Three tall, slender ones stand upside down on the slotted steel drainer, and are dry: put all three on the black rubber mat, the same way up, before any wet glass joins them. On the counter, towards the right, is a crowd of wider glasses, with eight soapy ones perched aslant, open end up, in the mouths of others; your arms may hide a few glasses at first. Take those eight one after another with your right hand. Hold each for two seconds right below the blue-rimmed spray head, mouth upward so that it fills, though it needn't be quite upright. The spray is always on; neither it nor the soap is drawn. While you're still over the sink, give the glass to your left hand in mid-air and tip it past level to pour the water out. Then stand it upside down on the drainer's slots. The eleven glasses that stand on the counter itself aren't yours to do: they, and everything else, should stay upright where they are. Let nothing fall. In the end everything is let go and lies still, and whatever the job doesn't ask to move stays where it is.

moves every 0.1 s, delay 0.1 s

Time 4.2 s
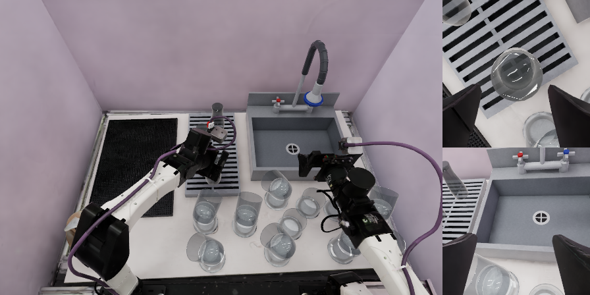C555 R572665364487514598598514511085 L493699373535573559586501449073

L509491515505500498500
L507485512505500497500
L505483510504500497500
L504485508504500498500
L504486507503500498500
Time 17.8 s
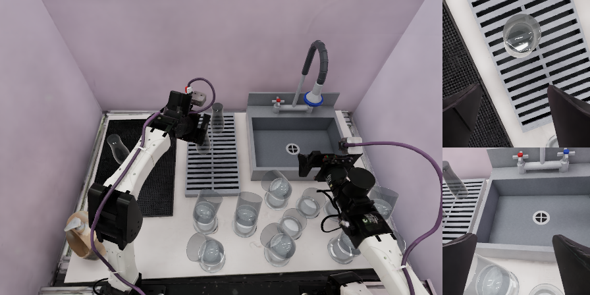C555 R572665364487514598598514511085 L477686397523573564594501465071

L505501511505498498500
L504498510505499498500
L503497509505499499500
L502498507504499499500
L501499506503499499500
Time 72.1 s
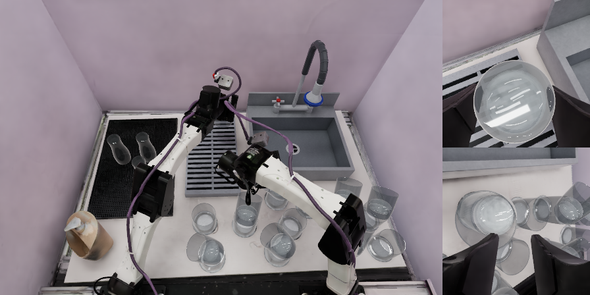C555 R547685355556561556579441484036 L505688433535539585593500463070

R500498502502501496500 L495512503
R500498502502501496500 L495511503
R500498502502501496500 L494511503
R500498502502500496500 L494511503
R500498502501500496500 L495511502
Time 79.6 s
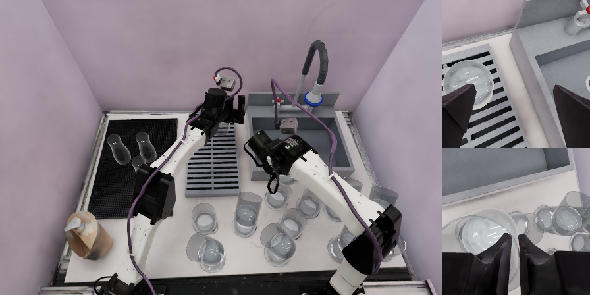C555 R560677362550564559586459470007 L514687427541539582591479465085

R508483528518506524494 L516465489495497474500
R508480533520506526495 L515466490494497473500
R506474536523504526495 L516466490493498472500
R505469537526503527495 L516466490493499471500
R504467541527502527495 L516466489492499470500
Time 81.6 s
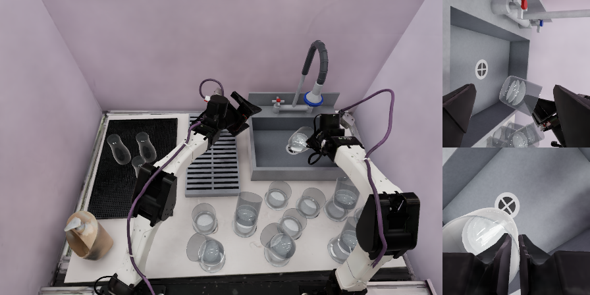C555 R588700398523570567575532442007 L531684417564535568540409508085

R493464547518498506495 L504462491496501483500
R495462544518499505495 L504461490495501482500
R497464541517500504495 L503462491496500483500
R497466535516500504495 L503463490493500481500
R497465530516500504495 L504462489491501479500
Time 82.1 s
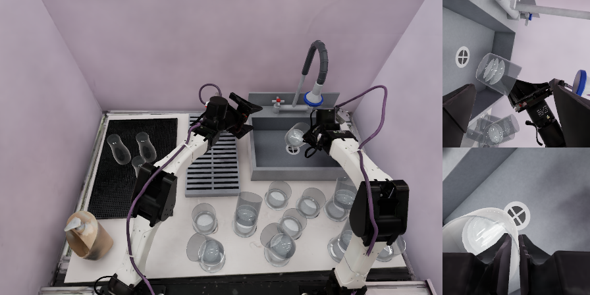C555 R587703405520570568575534443007 L533683415569533565526406521085

R497463527517500504495 L503461490494501482500
R497461527517500504495 L502461490493501482500
R497461527517500504495 L502461489492501481500
R497461526516500504495 L501462490494501483500
R497463525516500504495 L501462490493501482500
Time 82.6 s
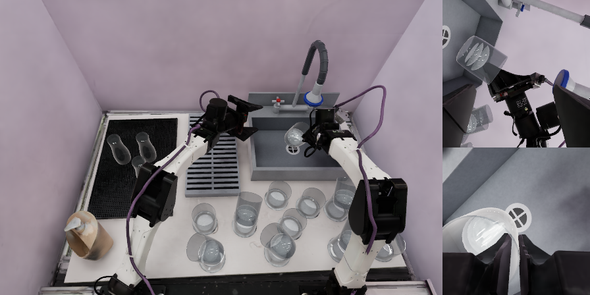C555 R586702407520570569575535443007 L535681413574531560509407536085

R498468521514500503495 L501462490492501482500
R498479515510500502495 L500462490493501483500
R499488508506500501495 L499463491495501485500
R499492504503500500495 L499464492499501489500
R499494502 L498464494502501492500
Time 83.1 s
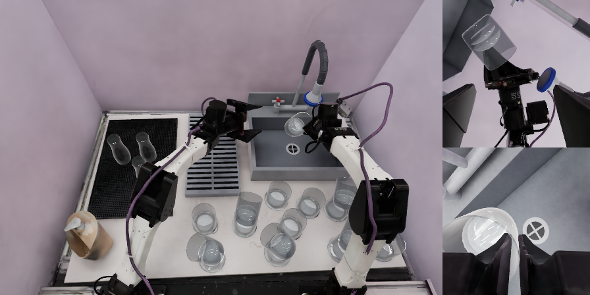C555 R586695413519562576573543447007 L537680412577529556496414550085

R500496500 L498466494504501494500
R500498499 L497466495506501495500
L497467495506501495500
L497469495506501496500
L497478497505500497500
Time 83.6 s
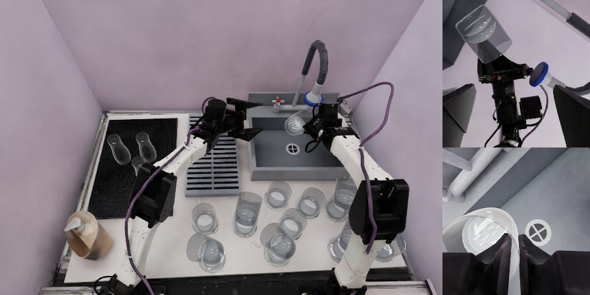C555 R586694413519561577573544448007 L537675411579525556492414550085

L498492500
L499506502
L499514503497500502500
L499514503497500502500
L500512503497500502500
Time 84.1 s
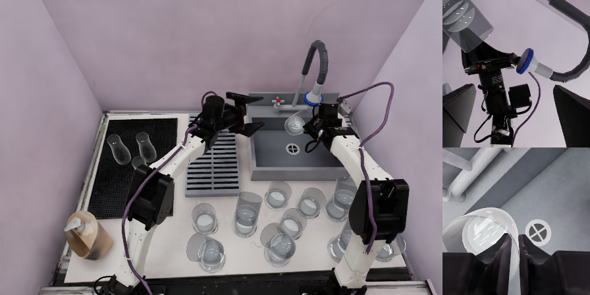C555 R586694413519561577573544448007 L536668409580519557489412546085

L500512503497500502500
L500512503498500502500
L500511503
L501510503
L501509502
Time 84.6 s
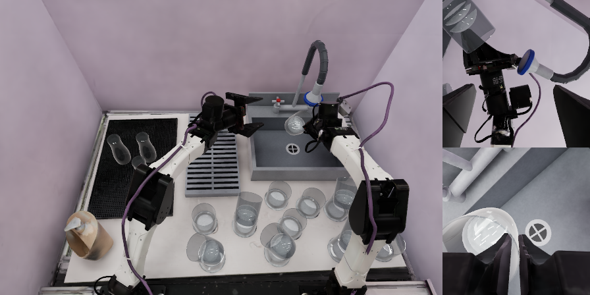C555 R586694413519561577573544448007 L536669410580521556490412547085

L501506502
hold
L501495500
L501493500
L500494500
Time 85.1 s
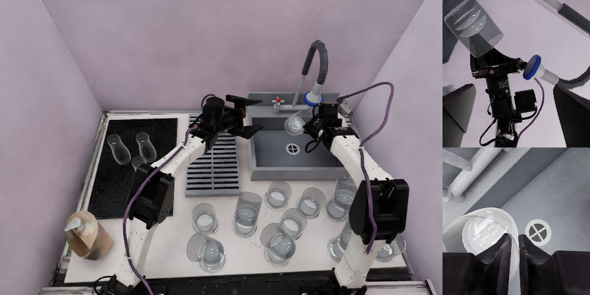C555 R586694413519561577573544448007 L536672410580523556491413548085

L500496499
L500498499
L500498499
R500502499 L500498499
R500502499
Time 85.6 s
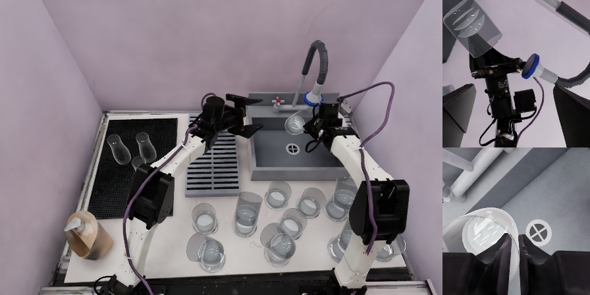C555 R586694413519561577573544448007 L536671410580522556491413548085

R500502499 L500498500
R500502499 L500498500
R500502499
R500502499
R500502500
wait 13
R497499499501499503495
R494496497503498505495
R487491492506497511495
R481486488509496516495
R475476484512495522495
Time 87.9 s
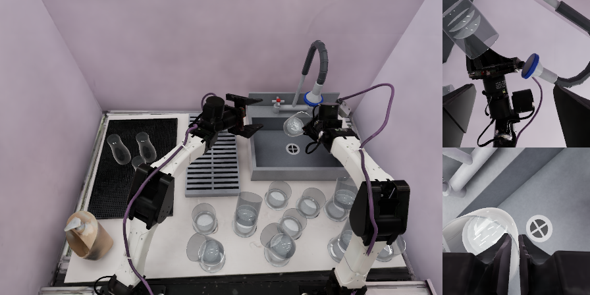C555 R584695411515562577572546449007 L536671410580522556491412547085

R472466485516495525495
R471461484517494527495
R470462483517493528495
R469464486515491529495
R469466489513490529495
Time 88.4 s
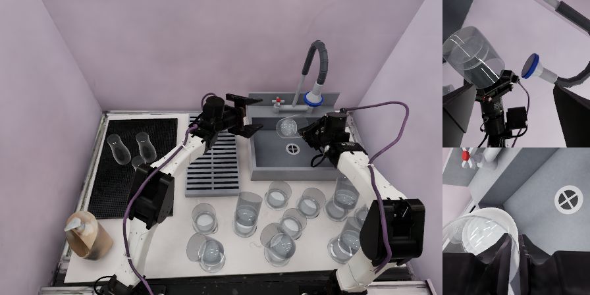C555 R575688402495554584560569459007 L536671410580522556491412547085

R469466495512488530495
R469465497510487530495
R470465497509486529495
R471464495508486528495
R476470494507487523495
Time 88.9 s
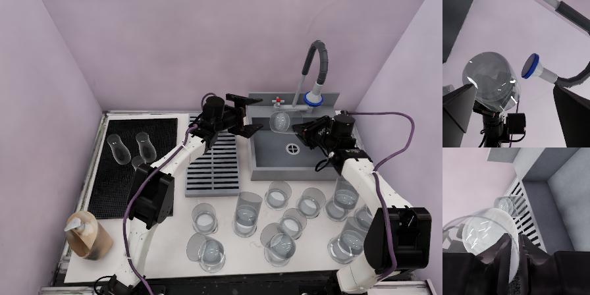C555 R565679400470541586539588472007 L536671410580522556491412547085

R481476493505489518495
R488484494504492513495
R493489496503495509495
R496493497502497506495
R498495498502498504495
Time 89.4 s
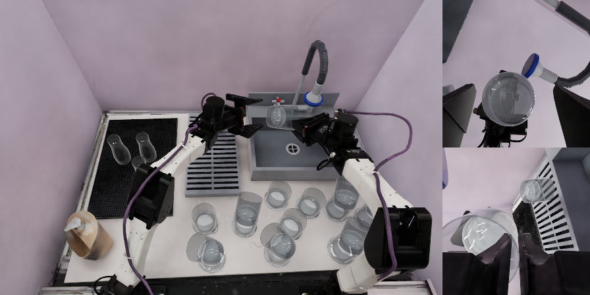C555 R560673399457532585527594478007 L536671410580522556491412547085

R498495498502498503495
R498496498502498503495
R499496498502498503495
R499497499
R500497499
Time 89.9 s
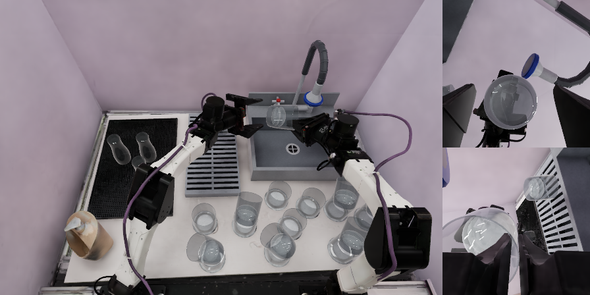C555 R560672399455530584524595479007 L536671410580522556491412547085

R500497500
hold
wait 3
L507498496500499499500
L514496493
L522495490
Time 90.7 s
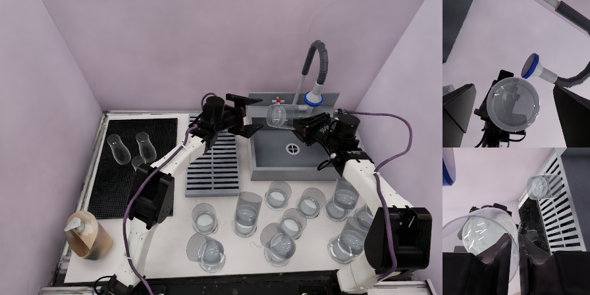C555 R559671399454529584523595480007 L536671410580522556491412547085

L525494488500498498500
L526493488
L522495490500497499500
L515496495500496499500
L509497499500496499500
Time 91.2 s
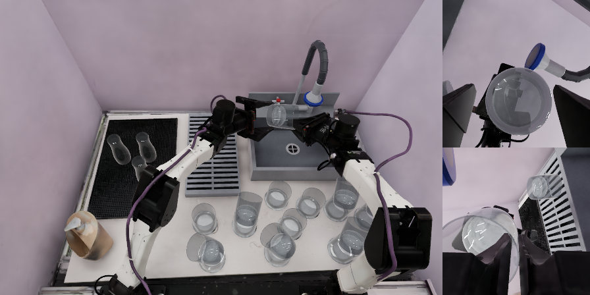C555 R559671399454529584523595480007 L545669405581520555490412547085

L507497501499496500500
L507497501499497500500
L509498500499497501500
L509505500497498503500
L511510498496498504500
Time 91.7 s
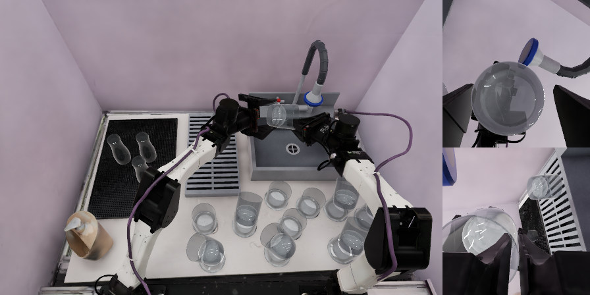C555 R560671399454528584523595481007 L547665405580518557488411545085

R499502500 L510511499496498503500
R499504500 L509512499497499503500
R499504500 L507514500497499502500
R499504500 L506514501497499502500
R499504500 L505515501497499502500
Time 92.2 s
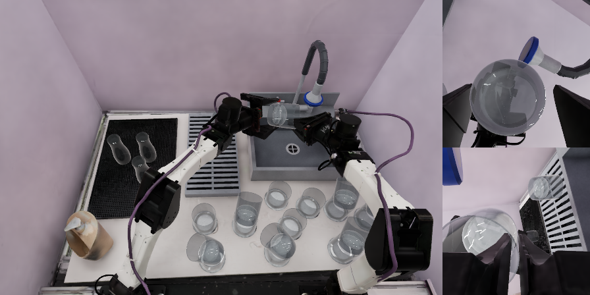C555 R560670399454528585523595481007 L548664404580520557489412545085

R499504500 L505515501497499502500
R499504501 L505514501497499502500
R500503501 L504513502497499502500
R500502501 L501511502497499501500
R501502501 L499507502
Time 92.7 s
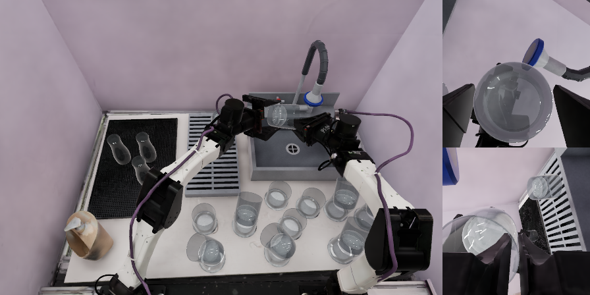C555 R560671399455529584523595480007 L550667404580521557490412546085

R500502501 L498503501
R500502501 L498502500
L498502500
hold
L499502499
L500502498
L500502499
hold
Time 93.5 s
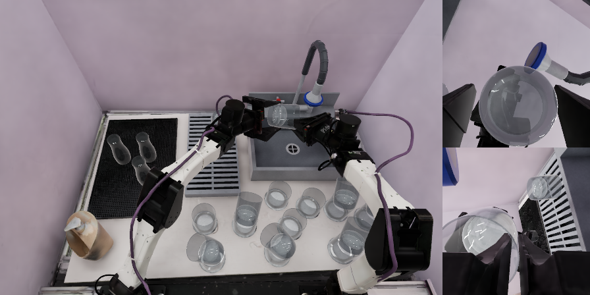C555 R560671399455529584523595480007 L550668404579522557490413548085

hold
hold
L500499499500500500460
L500499499500500500460
L500499499500500501460
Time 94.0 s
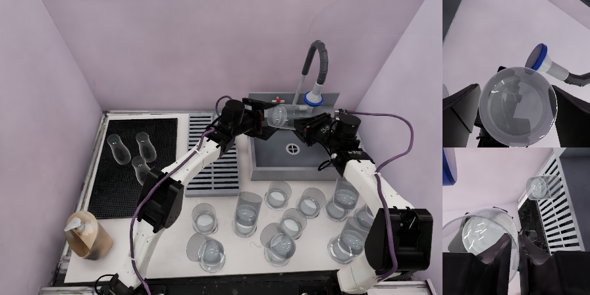C555 R560671399455529584524595480007 L550668405579522558490413548072

R500498501 L500498498501501501460
R500497501 L500498498501501501460
R500497501 L500498498500501501460
R501497501 L500498498
R500497501 L500498499
R501497501 L500498499
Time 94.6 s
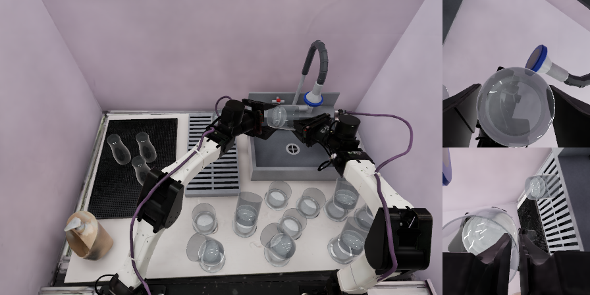C555 R560672398455530584524595479007 L550668405578523558490413548070

R500497501 L500498499
R501496501501501500540 L501497498
R500497501501501500540 L501498498
R500497501501501499540 L501496499
R501504499498500499511 L501486501504500496490
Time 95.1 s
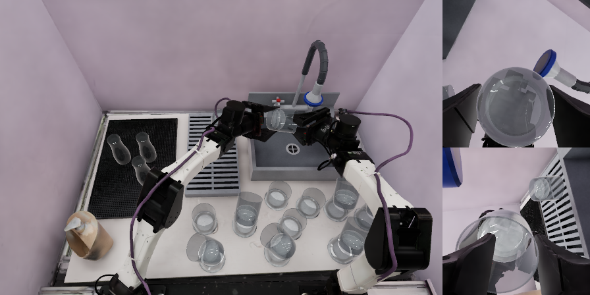C555 R560670399454527585523596482045 L549672404577528557494414551070

R501504498498500499507 L501485501505500495490
R500504498 L502484501505500495490
R500505498497500499500 L501484502505500495490
R500505498497500499500 L501485502504500495490
R500505498497500499500 L500487502504499496490
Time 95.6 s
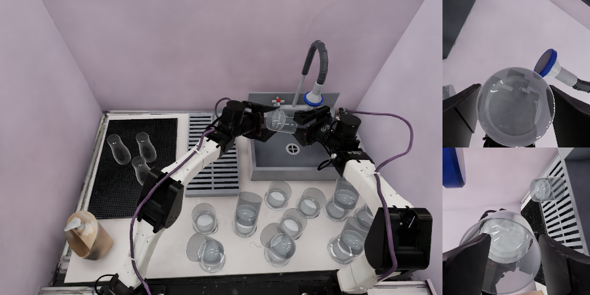C555 R560670399455526585523596482054 L549671404578527556494414550070

R500504498 L501490501502499497490
R500502498 L500494501
R501503498 L499498501
R503504497499500499500
R510504491498500499500
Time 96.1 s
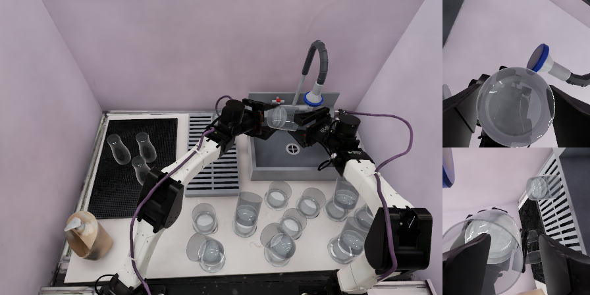C555 R560671399455529584523595479054 L550668404579523557491413548070

R516506485496500499500
R522504475496500499500
R526502466496500499500
R517507455494497498500 L500500500502499502490
R507511449493495497500 L500501500504499504490
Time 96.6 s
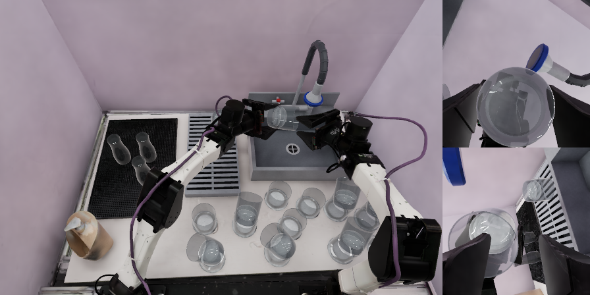C555 R568669394459531586524594477054 L550668404579523557490413548070

R495519447491493496500 L501502501508497508490
R489525446490492496500 L502503501512497512490
R489527455490493497500 L502502501512497513490
R489530456489493496500 L502502500513497515490
R488532455489493496500 L501501501514496517490
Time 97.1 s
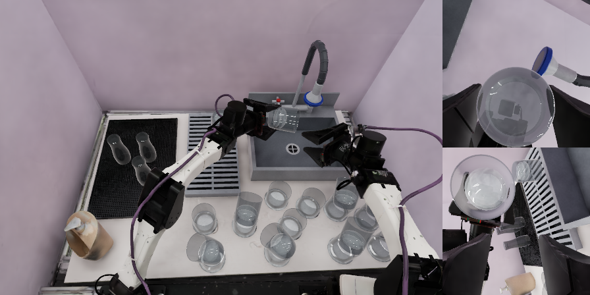C555 R568669377458537583530592474054 L550670405575524561497409540070

R489532459490494496500 L500497502513496516490
R489532456490494496500 L499495503515496517490
R488531455491493496500 L498494503515496518490
R488531459491493496500 L498496503514496517490
R488532458490493496482 L497498503514496519490
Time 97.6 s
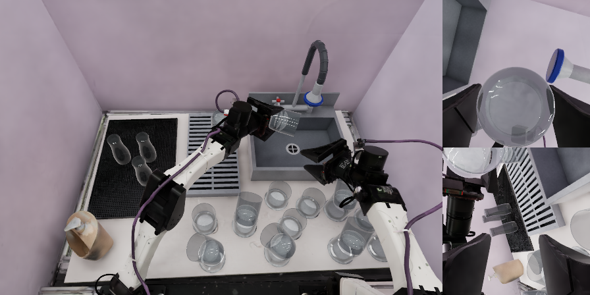C555 R566673362457544578537588470054 L551672405569528567512404527070

R487533458489493495482 L496499503516495522490
R485534464485492494487 L494499503517495524490
R484533471483492493500 L493499503517495526490
R483529485480492492500 L491498502517495527490
R484521495480492490500 L489496502517495528490
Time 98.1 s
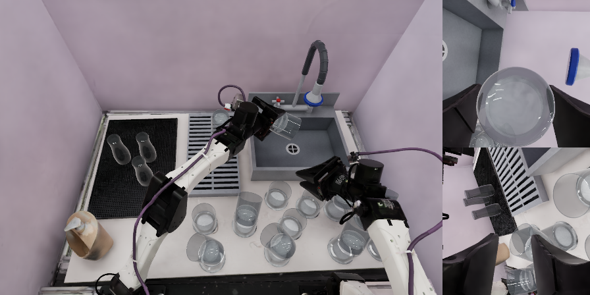C555 R561679350454555570545582466036 L550673406559531574534407512070

R483514502481492489500 L487497503516495529490
R484514502481492489500 L485497502515495529490
R484518499481492488500 L476495507515496529490
R484520497480491487500 L468496512515497530490
R486520495482492488500 L458495518513498528490
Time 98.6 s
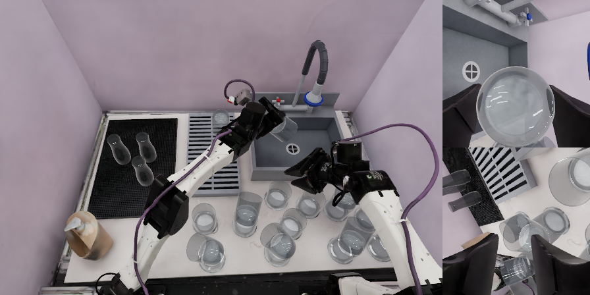C555 R554680352455571553559569458036 L548675406547534581561421498070

R488519493484492489500 L451491521512499525490
R491519492485493489500 L444487526512499522490
R491518491485493489500 L439484526512499521490
R490518492486493489500 L441484522511501521490
R491519491486493489500 L449483517511503520490
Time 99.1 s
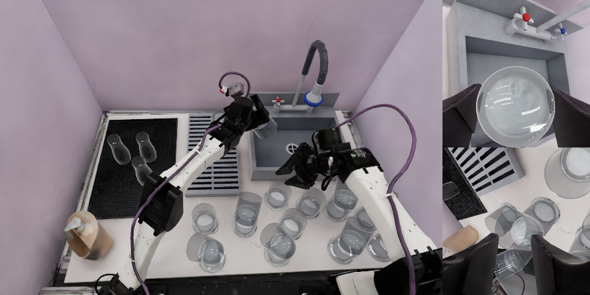C555 R549682353460583539571555456036 L532677414537536585580441490070

R491519489486493489500 L455484513511505520490
R492517489486493489500 L456486511510506520490
R492517489486493489500 L454486512510506520490
R496516489488495492500 L466484509508505514490
R496517488489495491500 L463483509508504513490
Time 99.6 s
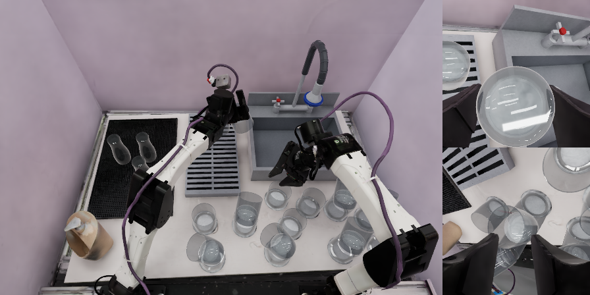C555 R544684352466590527580543458036 L515677421532537587590461483070

R496517487489494491500 L461482508508504513490
R493515488488493490500 L456483508509504515490
R495515490489494491500 L462482507508503513490
R496517488488494490500 L459482509508502513490
R497517486488493490500 L459483509508502513490
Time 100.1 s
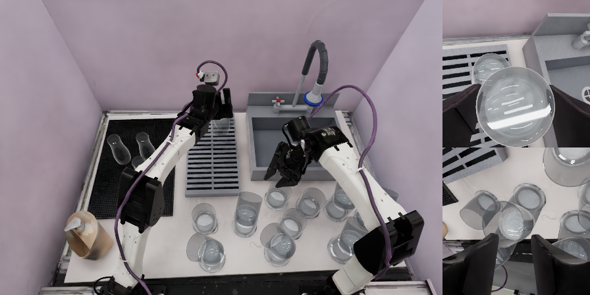C555 R541685350472594518586534461036 L501677425528538588595475480070

R495516486488492489500 L455487509507503515490
R497515487489494491500 L465487506506503512490
R497515486489494489500 L468494512505502512490
R498515485488493488500 L471501517503503512490
R496514485488492488500 L475506519502503512490
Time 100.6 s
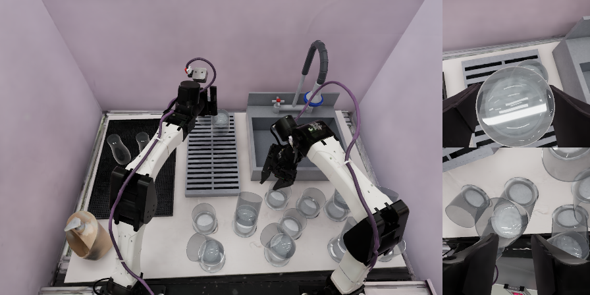C555 R539687349479597510591524466036 L487677429524538590597489479070

R497516485488492488500 L480515522501503510490
R501516484489494489500 L484529521498502509490
R503514485490495490500 L490541518496502508490
R503512486491496491500 L494541516496503507490
R503511488491497492500 L496532514497503506490
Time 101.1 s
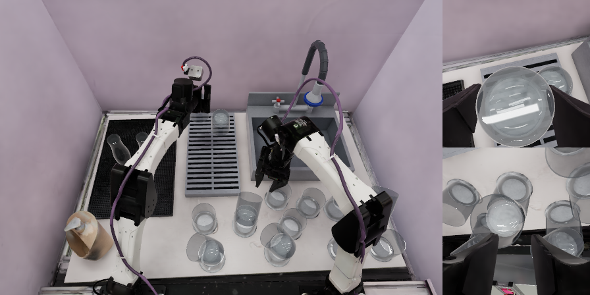C555 R536689347486599504595514472036 L481681435522538590597497478070

R503511489492497493500 L495519513499502504490
R503512489492498494500 L494511512501502503490
R503511489493498494500 L494509510502501502490
R502511490493498494500 L494510510
R502511491493498494500 L495514510
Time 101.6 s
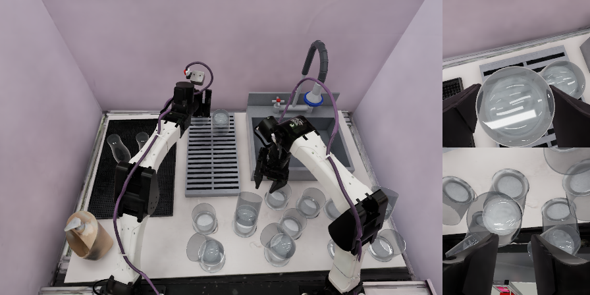C555 R536689346489599502596511474036 L481687437522540589597499477070

R502511491493498494500 L495520509
R503511491493498494500 L495522508499501503490
R503511491493498495500 L495523507498501503490
R503509492494499496500 L495523505497501503490
R502506495496499497500 L494521505497501503490
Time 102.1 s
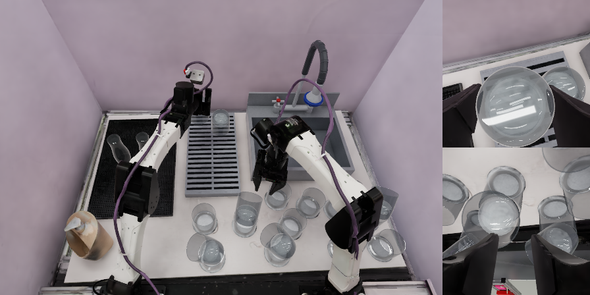C555 R536691345493600498597507476036 L481686438522538590597499477070

R502502497 L494519505498501503490
R501501498 L494519505498501503490
L495517504498501503490
L497512502
L499504501
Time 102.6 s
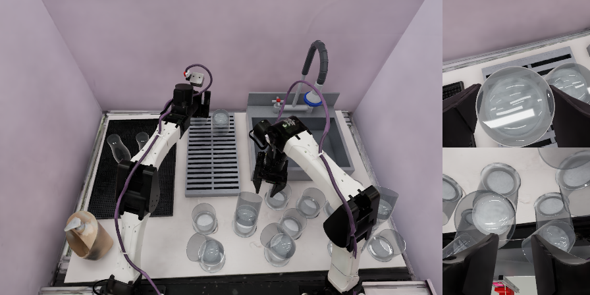C555 R536692344495600495597504477036 L479691439522540589597501476070

L502497499
L502495499
L502495499
L502495499
L501495499
L501495499
L501496499
L501496499
L501496499
R499503499 L501501502
R498507498 L501506505501500498490
R497515495 L501517511
R497521493 L501527515
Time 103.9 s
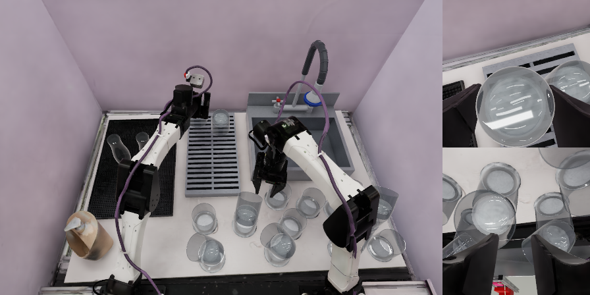C555 R536693343495600494597503477036 L479692440522541589597501475070

R497520493 L500535517500500498490
R497509498504501502500 L498534514
R496505499505502502500 L497528511
R497503498505502502500 L496516510501499497490
R498504496505502502500 L496509511503498497490
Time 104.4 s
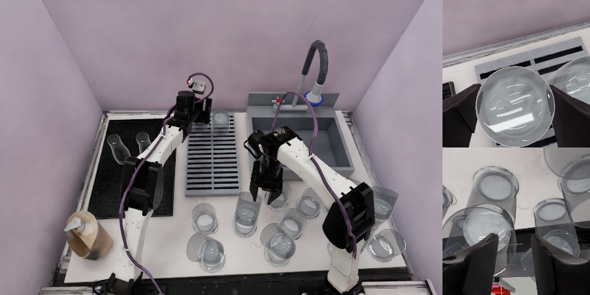C555 R535701341497600492598501479036 L480703442523542588597501474070

R498504496504503502500 L496511510502498497490
R498503497504503502500 L496518509
R498500498504503502500 L496522507
R499501498504503502500 L495523506
R499501497504503502500 L495520505
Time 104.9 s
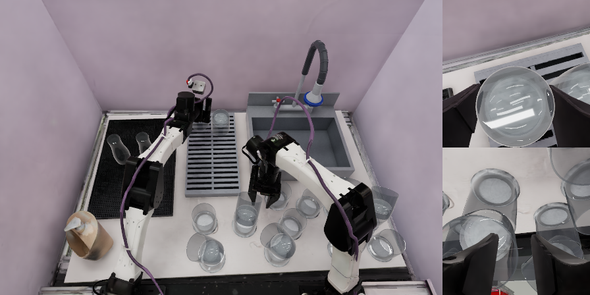C555 R534705340498600492598501480036 L480704444524539589597500474070

R500500497504503502500 L495517504
R499498498504503502500 L495515504
R499495499504503502500 L494516503
R500494499503504502500 L494518502
R501493499503504501500 L494519502
